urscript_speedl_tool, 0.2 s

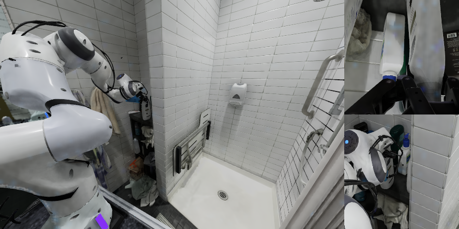R -259 241 1024, 31 69 65, -91 1 42, 34. Camera 544, 0 34 94, 100 0 0

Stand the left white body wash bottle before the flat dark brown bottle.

speedl(in_tool([-0.005, 0.000, -0.007, 0.00, 0.00, 0.00]), a=5)
rq_move(255)
